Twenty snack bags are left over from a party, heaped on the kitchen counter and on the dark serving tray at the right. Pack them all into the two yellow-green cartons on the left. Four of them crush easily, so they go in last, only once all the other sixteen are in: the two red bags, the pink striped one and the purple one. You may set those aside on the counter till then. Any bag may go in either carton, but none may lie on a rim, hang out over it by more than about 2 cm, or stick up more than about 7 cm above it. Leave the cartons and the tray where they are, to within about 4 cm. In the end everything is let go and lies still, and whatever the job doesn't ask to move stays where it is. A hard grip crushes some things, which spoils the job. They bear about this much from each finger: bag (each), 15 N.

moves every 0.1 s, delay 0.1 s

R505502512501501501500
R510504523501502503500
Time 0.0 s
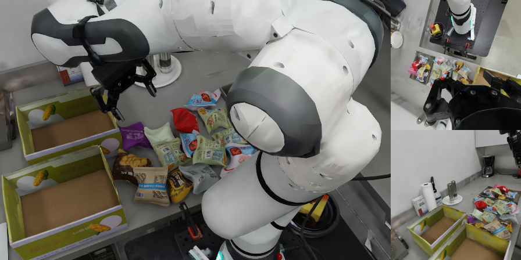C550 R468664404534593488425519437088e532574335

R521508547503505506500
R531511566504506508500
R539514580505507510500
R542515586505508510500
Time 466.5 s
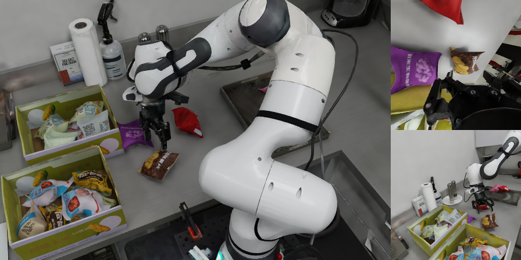C550 R468753445501591460562468428087e547622419

R501495501
R501498501
hold
hold
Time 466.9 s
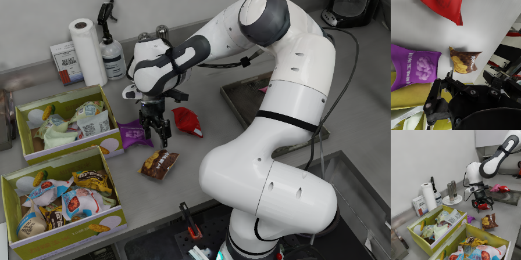C550 R468751445501591460563468429087e547620418

R499502499
R499502499
R499502499
R499502499
R499502499
R500502499
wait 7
R501489504500501501500
R504478507
R506475506495515500500
R509475505490527499500
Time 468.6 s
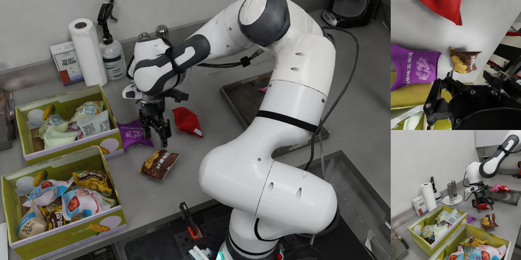C550 R468750445500591459562467429087e548620418

R512478503487538498486
R512482501485544498486
R510484499483547498490
R507486496483548498500
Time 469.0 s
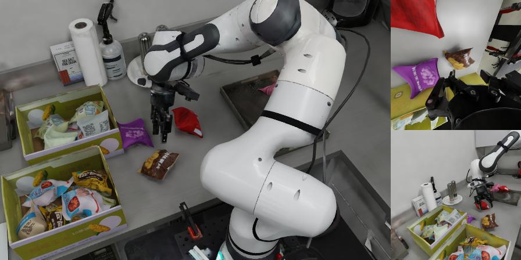C550 R471745447485585450533456416074e554618415

R505487495484549498500e534494483
R504488494484549498500e533491481
R505488494484549498500
R508488494484548497500
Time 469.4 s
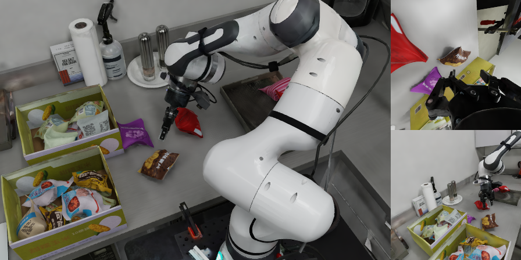C550 R473742446460576449491441420074e563618411

R511488493484548496500
R511487493483548496500
R511487492483548496500
R512489491483548496500
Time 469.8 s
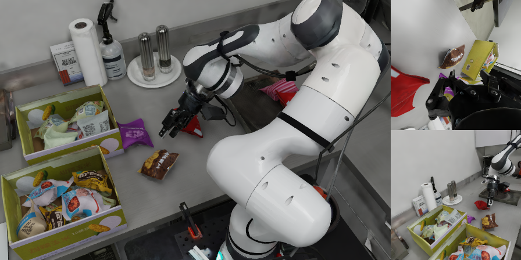C550 R475741446438569461456429445074e573616405

R512491491483548496500
R512494491482547496500
R514512490486537496500
R516530490489527497500
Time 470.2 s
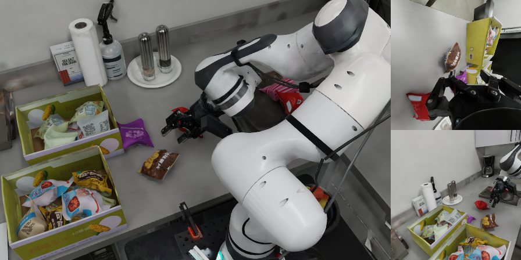C550 R479742444427566483436425485074e580615398

R510537493493516499500
R502539498496510502500
R494526503498506503500
R490514506500503503500
